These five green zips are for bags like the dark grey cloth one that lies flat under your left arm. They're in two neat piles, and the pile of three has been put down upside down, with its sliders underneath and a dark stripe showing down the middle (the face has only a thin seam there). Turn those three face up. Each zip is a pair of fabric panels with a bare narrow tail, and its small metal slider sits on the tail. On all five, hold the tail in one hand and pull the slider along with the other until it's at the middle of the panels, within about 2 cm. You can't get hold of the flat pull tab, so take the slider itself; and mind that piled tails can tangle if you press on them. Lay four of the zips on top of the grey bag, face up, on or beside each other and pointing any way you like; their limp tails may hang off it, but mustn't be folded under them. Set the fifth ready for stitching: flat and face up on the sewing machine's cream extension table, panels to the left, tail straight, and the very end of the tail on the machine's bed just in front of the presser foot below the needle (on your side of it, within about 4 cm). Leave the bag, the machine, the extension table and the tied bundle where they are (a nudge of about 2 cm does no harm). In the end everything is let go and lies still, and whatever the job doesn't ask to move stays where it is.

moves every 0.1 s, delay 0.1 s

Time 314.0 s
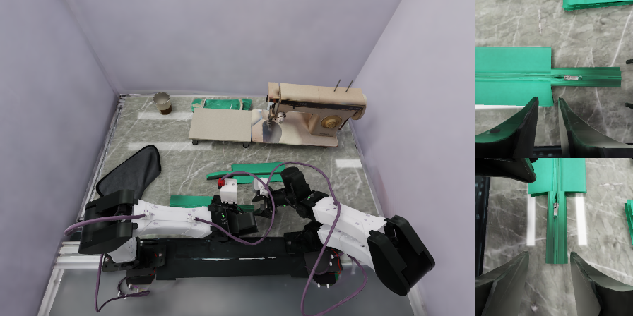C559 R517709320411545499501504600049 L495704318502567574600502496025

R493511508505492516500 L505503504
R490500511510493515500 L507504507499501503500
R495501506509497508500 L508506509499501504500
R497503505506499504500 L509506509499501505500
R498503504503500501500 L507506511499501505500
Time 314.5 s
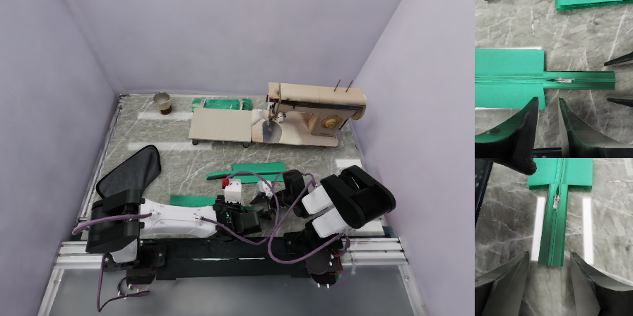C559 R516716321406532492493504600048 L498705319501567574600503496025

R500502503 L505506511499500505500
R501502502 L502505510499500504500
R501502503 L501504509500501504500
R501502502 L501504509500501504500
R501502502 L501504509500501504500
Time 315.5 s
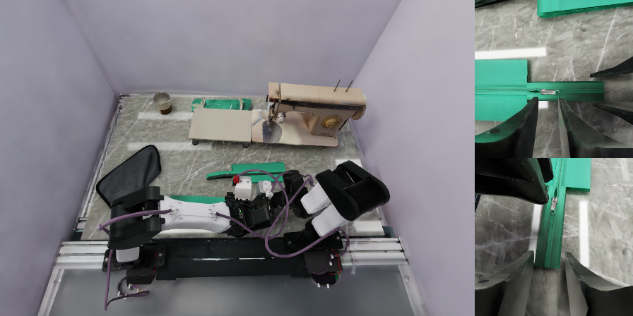C559 R516716322405531493493501600032 L503708322499567574600508495025

R501502500499501499475 L495500506
R501502500499501499475 L495500506
R501502500499501499475 L495500506
L496500505
L497501503
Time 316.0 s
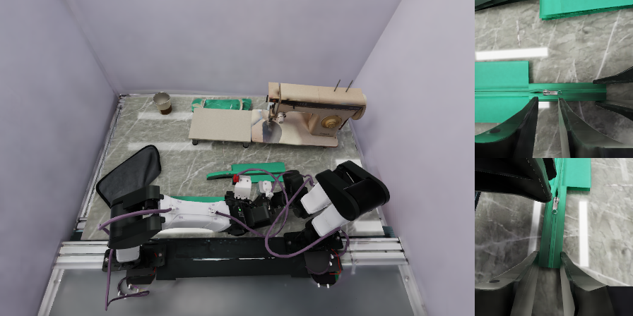C559 R516716322405531493493501600026 L503708323498567574599509495025

hold
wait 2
L499502501
L499504503500499500500
L499506504499498500500
L499507505
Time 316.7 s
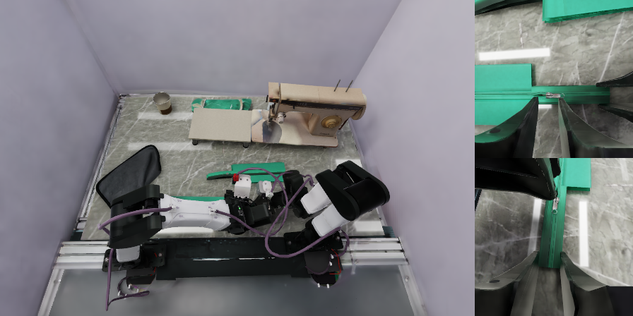C559 R516716322405531493493501600026 L502708324497567574599511495025

L500506503
L502504501
L503503499
L503504499
L503505499
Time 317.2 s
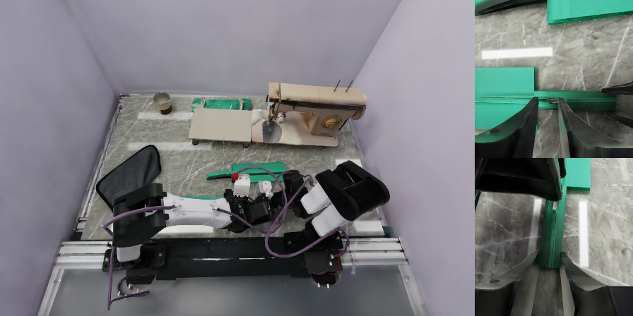C559 R516716322405531493493501600026 L501710325495567574599512497025

L502506498
L501507498
L501507498
L500507497
L499508497
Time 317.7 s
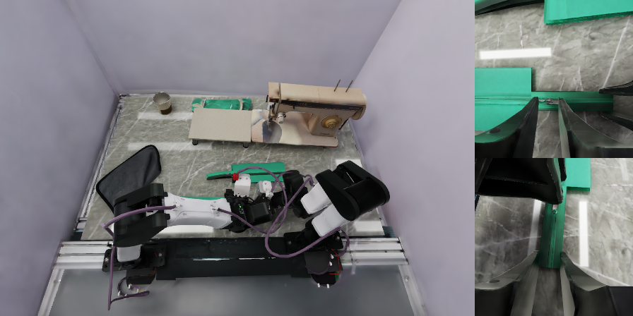C559 R516716322405531493493501600026 L502710325495567574599511497025

L499509497
L498509496
L498510496
L497510496
L497512495
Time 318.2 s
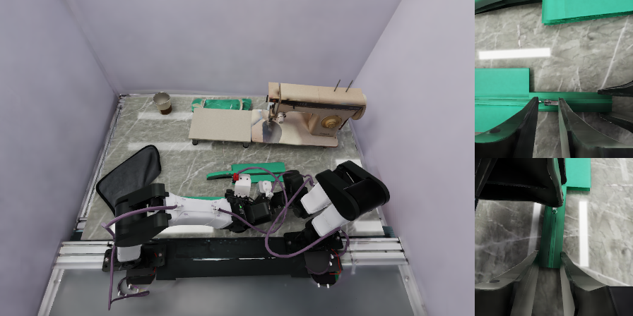C559 R516716322405531493493501600026 L502711326496567574599510497025

L496513495
L496514495
L496514494
L497513494
L497513494
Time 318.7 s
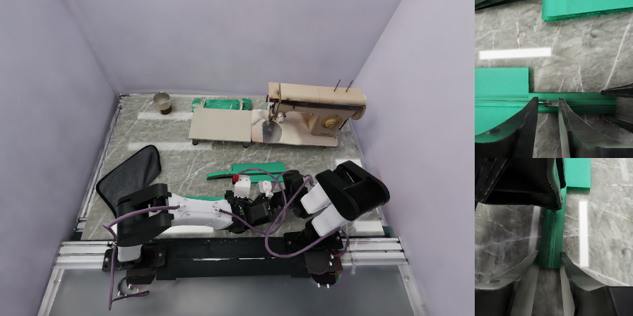C559 R516716322405531493493501600026 L502713325495567574599511497025

L497513494
L497514494
L497515493
L496516493
L500500500500500500500
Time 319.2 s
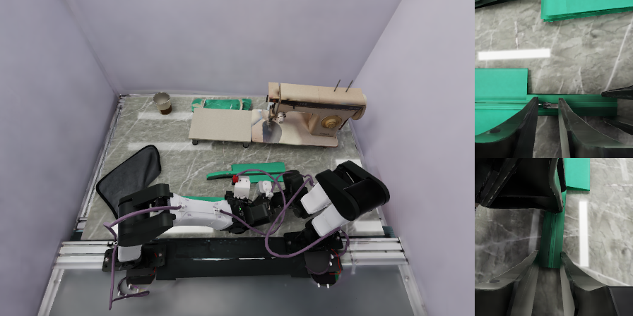C559 R516716322405531493493501600025 L502714326496566575599510497025

R500501499499500500477 L500500500
R500501499500499500477
R500501499500499500477 L501500498
L501500497
L500499496
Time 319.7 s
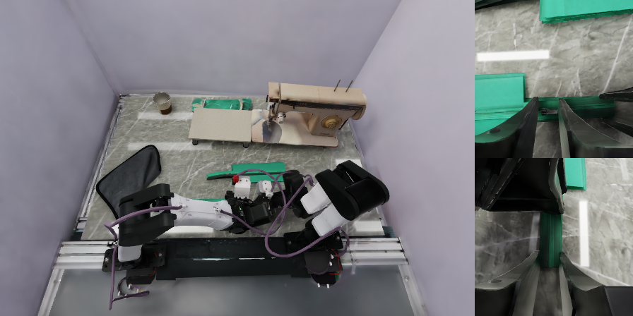C559 R516716322405531493493502600024 L502714326496566575600510497025

L500498496
L499495493
L499492491
L499491491498500499500
L499490491
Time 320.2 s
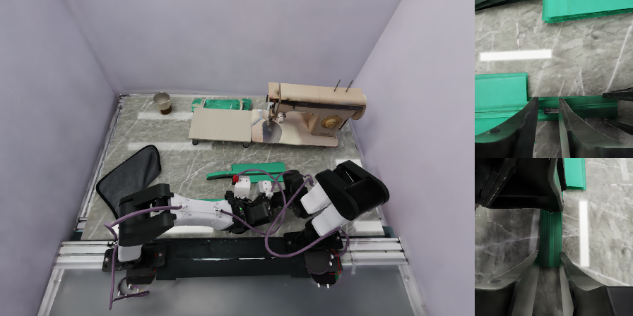C559 R516716322405531493493502600025 L501714326494566575599512497025

L501490492498500497500
L503491492499500496500
L505491493499500496500
L505491493499500495500
L505491493499501495500
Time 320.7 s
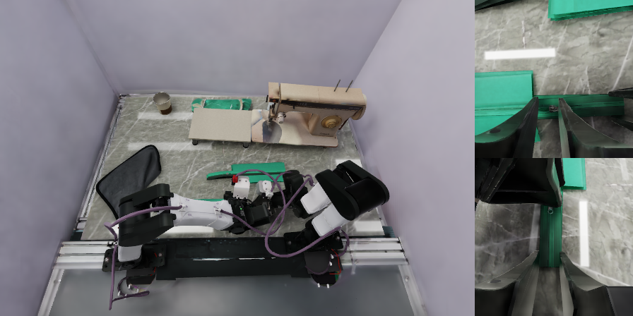C559 R516716322405531493493502600025 L500714325492566575599514497025

L506491494499500495500
L506491495499500495500
L505493496499500496500
L504496498499500497500
L503498498
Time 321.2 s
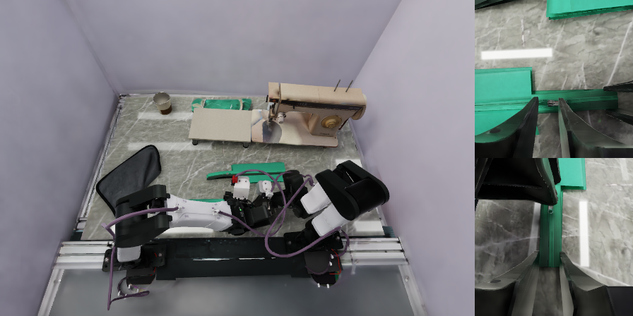C559 R516716322405531493493502600025 L501712324495566575599511497025

L502500499
hold
hold
L500499498500496500500
L499499496500492500500
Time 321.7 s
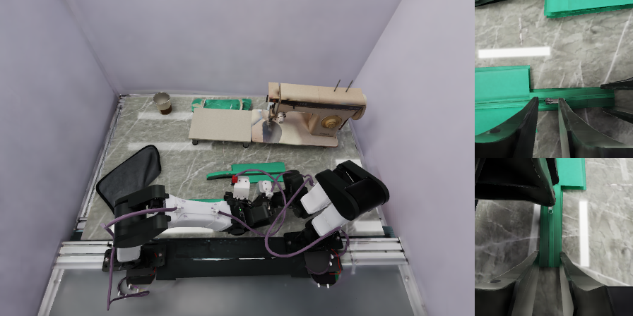C559 R516716322405531493493502600025 L501711324495567574599510497025

L499500496500492500500
L495507496500493502500
L490514498499496505500
L490517499499497506500
L492517500500499506500
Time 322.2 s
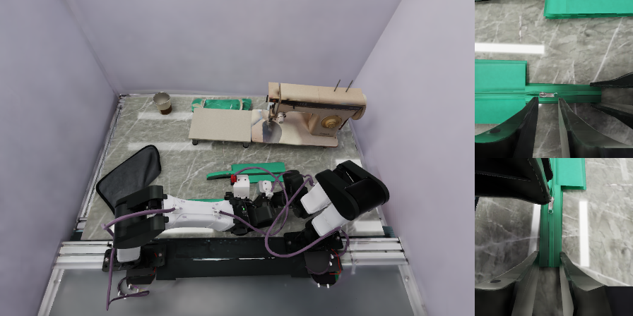C559 R516716322405531493493502600025 L503708323494567574600504504025

L493518500500499506500
L493518500500500506500
L493518501500500506500
L494518501500500506500
L493518500500500506500
L493519500500500506500
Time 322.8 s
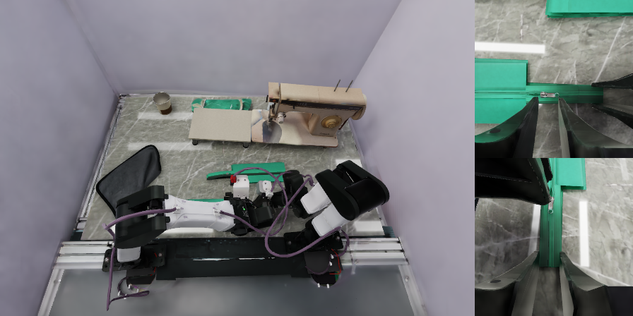C559 R516716322405531493493502600025 L503708322493568573600505505025

L493518500500500505500
L493518500500500505500
L493519500500500506500
L493519500500500506500
L493520500500500506500
L493517501500500505500
L494511501500500503500
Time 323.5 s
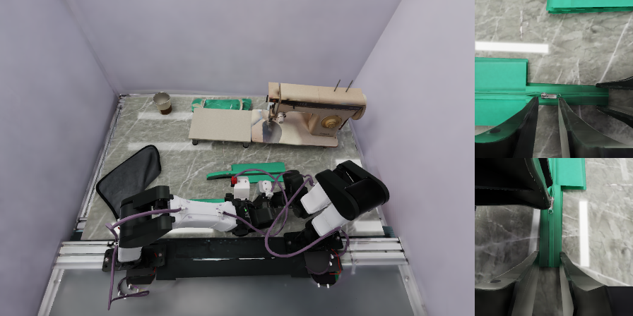C559 R516716322405531493493502600025 L503712322491568573600508505025

L495506501
L494506501
L494505501
L496504501
L497502501
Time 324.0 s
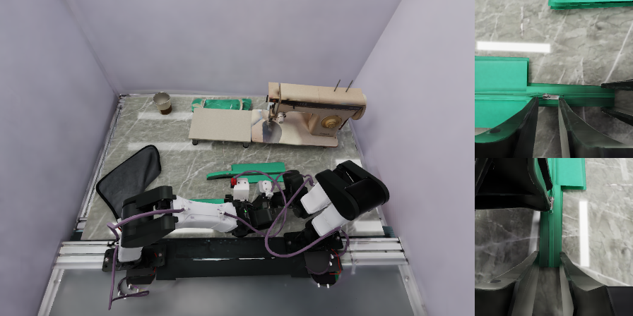C559 R516716322405531493493502600025 L502713322491568573600509505025

L498501501
L498501501
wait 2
L499499502
L499498504501500501500
L499498504
L500499504
L500499504
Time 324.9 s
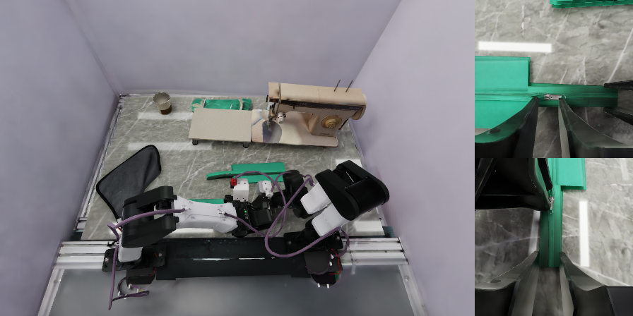C559 R516716322405531493493502600025 L501714322490568573599510505025

L500499504
L500499504
L500499504
L500499504
L499499503
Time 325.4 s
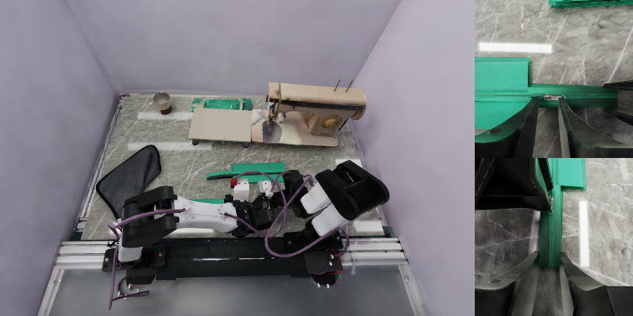C559 R516716322405531493493502600025 L501714322490568573599510504025

L500499502
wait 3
L501501500
L501503500
L501503500
L501503500
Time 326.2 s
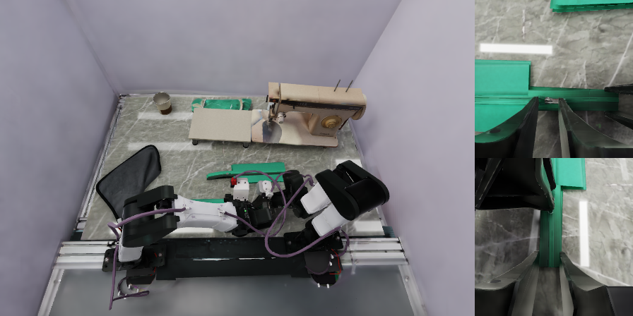C559 R516716322405531493493502600025 L501714323490567574599510505025

L500503499500500500475
L500503499500500500475
L500503499500500500485
L499502499499500500491
L499502498499500500491
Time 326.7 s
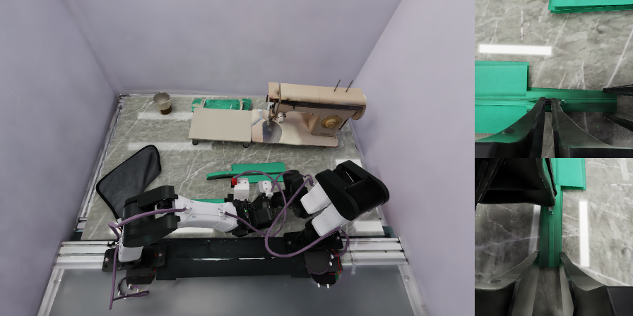C559 R516716322405531493493502600025 L502714323490567574599510505010

L499503498499500501491
R500498500 L495501498
R501495500 L492499498
R500495500 L480498497
R500495500 L468496496
R499496500 L455496495
R499496501 L450495495
R499496501 L462495496
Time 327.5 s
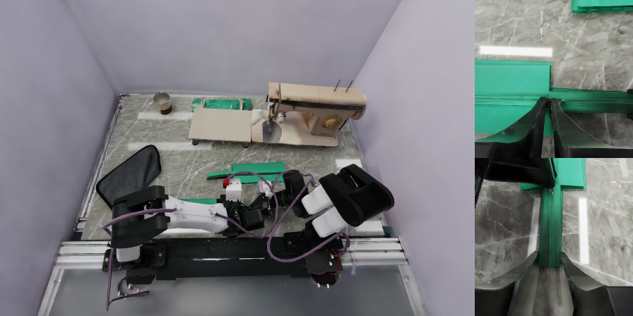C559 R516716322406533494494502600025 L495714323491566575600507505010

R499496501 L455494496498500504491
R499496501 L456493496498500504491
R499496501 L461493496498500503491
R498496501 L464493496498500502491
R498496501 L470493497
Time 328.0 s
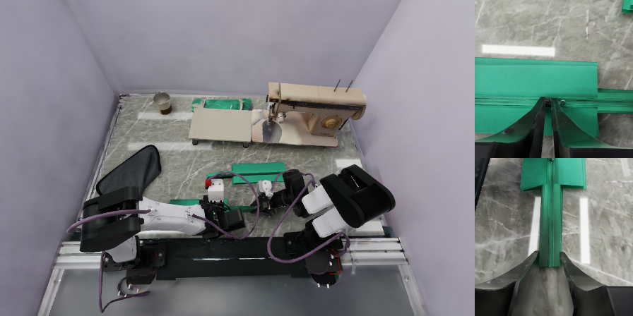C559 R517716322406533493494502600025 L481714322490566575599509506010

R498496501 L472494497
R498496501 L476494497
R498496501 L481494498
R498496501 L487495498
R498496501 L489495498
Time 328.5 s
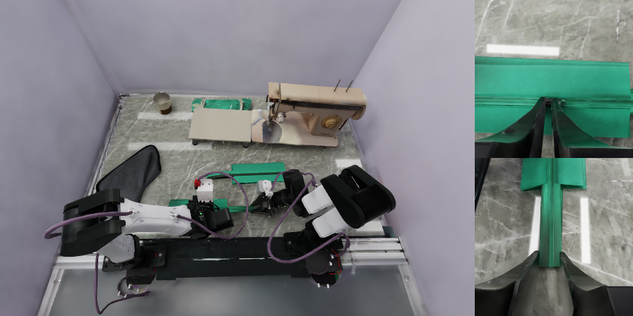C559 R517716322406533493494503600025 L472713322489566574599510506010

R498496501 L489495498
R498496501 L488495498
R498496501 L487495498
R498497501 L488495498
R498497501 L492495498
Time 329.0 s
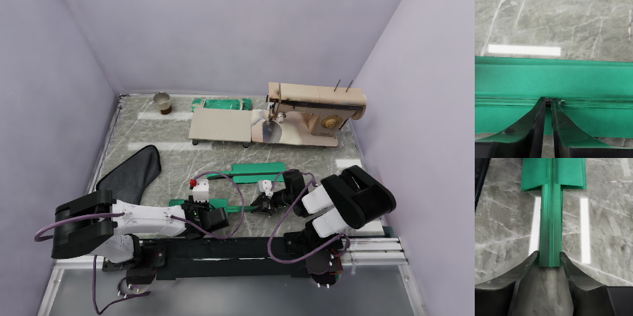C559 R517716322406533493494503600025 L469713321489566574599510506010

R498498500 L495495498
R498498500 L497496498
R499498500 L498496498
R499498500 L498496498
L498496498
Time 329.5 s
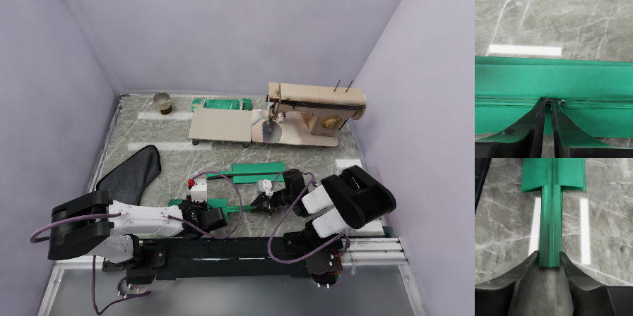C559 R516715322406532493494503600025 L467713321489566574599511506010

L498496498
L499498498
L499500498
L499502498
L500502498
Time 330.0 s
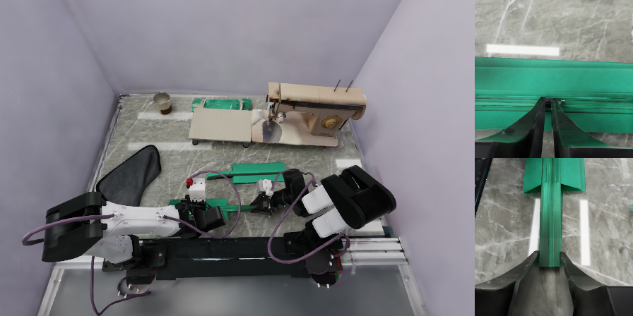C559 R516715322405532493493502600025 L467711321490566574599509506010

hold
hold
hold
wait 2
R500501501501501500524
R500501501501500500524
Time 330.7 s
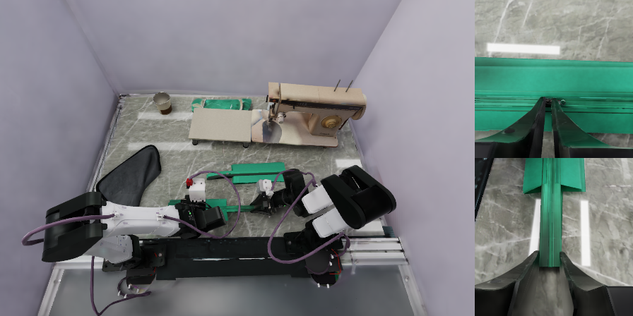C559 R516715322405531492493503600025 L467711321490567574599509506010

R500501501501501500523
R501503499
R501503498497501499500 L501499502
R502504497497501498500 L501499502
R502504497497501498500 L501499502
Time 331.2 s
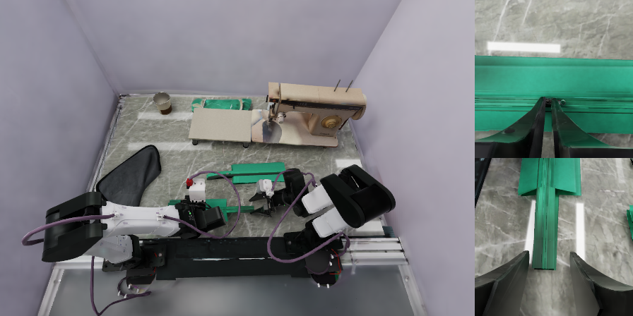C559 R516714323405530493493499600048 L467712321490568573599510505010

R502503497497501498500 L500496501
R502503497497501498500 L499492501
R502503498497501498500 L497480500
R502502499 L496467500
L497453499
L499444499502500497491
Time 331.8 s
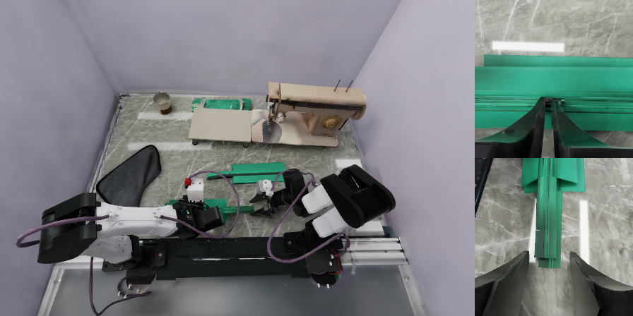C559 R516715322405532492493502600048 L465708320488568572599512505010

L497448498
L493451500
L492451502
L495460503
L502467516501501500491
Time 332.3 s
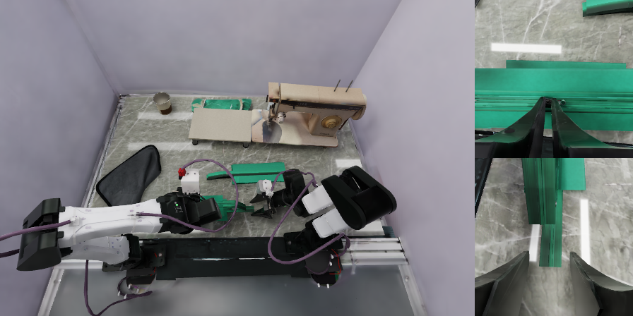C559 R516715322406532493493502600048 L464691320490568573599510505010

L506477529
L509482531501501499491
L518485536501503497491
L526489539501505496491
L528489544501505495491
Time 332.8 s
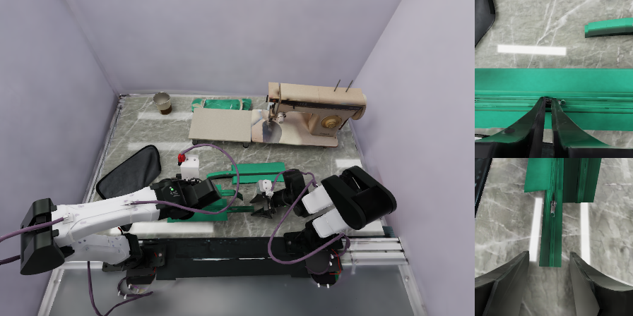C559 R516715322406532493493502600048 L463686328486568572599514506010

L532488548502505494491
L533487548503506494491
L533486548503506493491
L533486549503506493491
L532485550503505493491
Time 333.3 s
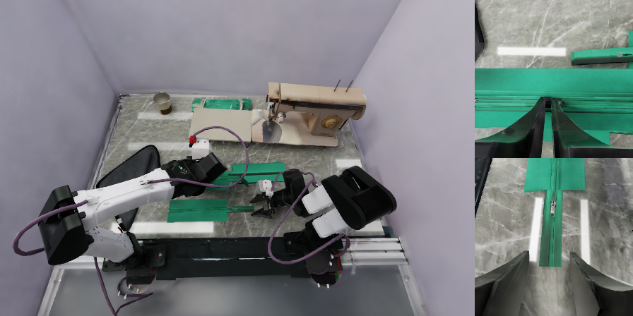C559 R516715322406532493493502600048 L469686344488569571599515503010

L532485549504505493491
L532485550504505493491
L531485550504505493491
L530485550504504493491
L529484551504504492491
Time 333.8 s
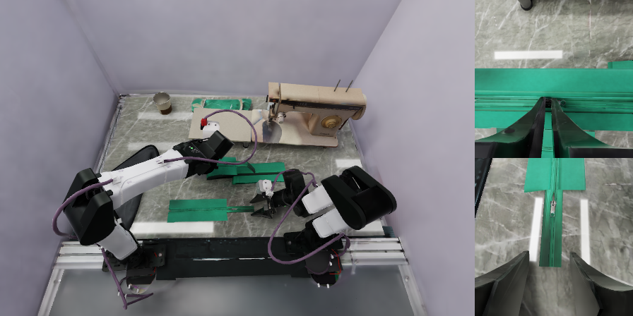C559 R516715322406532493493502600048 L476685360491570571599514499010

L529485551504504493491
L528484550504504493491
L529485551505504493491
L528485551504504493491
L527486548504504494491
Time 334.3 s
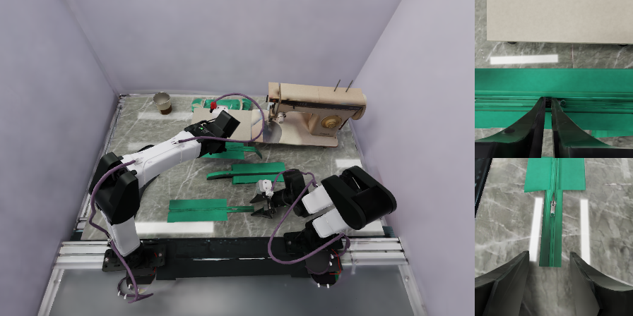C559 R516715322406532493493502600048 L484684376494570571599512497010

L528488548504504494491
L528492545503503495491
L526494537502503496491
L527499536502502496491
L527503534501502497491
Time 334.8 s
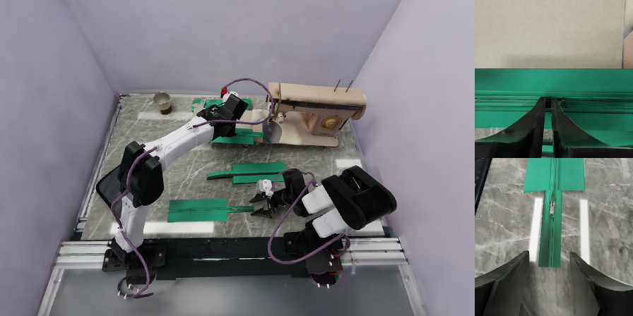C559 R516715322406532493493502600048 L493684392498569572599509495010

L520507532502501497491
L511512528502501497491
L497516519501501497491
L493514520503501496491
L493513519504501495491
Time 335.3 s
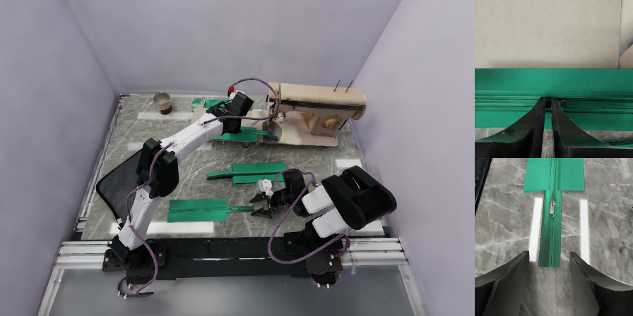C559 R516715322406532493493502600048 L496691400497570571599511494010

L494512517504501495491
L498503517505501494491
L501498516506501493491
L501496516506501494491
L500496514506501494491
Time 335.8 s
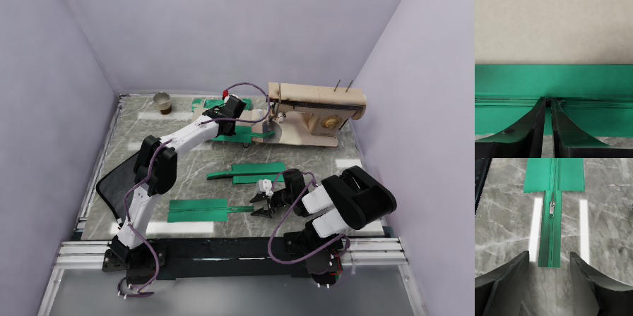C559 R516715322406532493493502600048 L491699403497571570599511494010

L498495512505501496491
L497496510504501496491
L495496510504501497491
L494496508503501497491
L493497507502500497491
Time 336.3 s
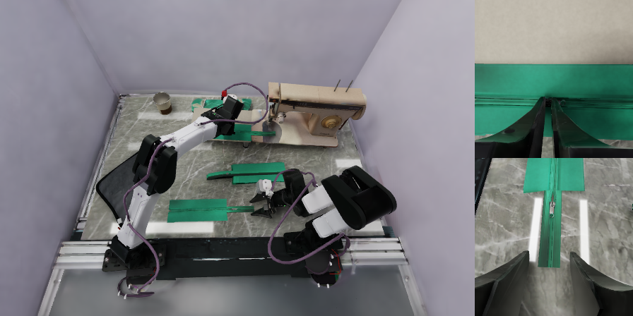C559 R516715322406532493493502600048 L491701405499569572599508493010

L493498506
L494498505
L495498504
L495498503
L496498503
